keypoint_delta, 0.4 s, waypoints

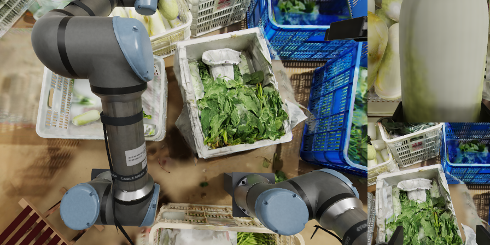R 315 337 225, -1 88 47, 100 1 0, 87. L -97 787 701, 13 95 28, 86 -25 44, 84. Camera 1129, -1 99 16, 100 1 0

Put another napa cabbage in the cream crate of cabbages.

R500500500495500500504500500 L520624545488503485524492523
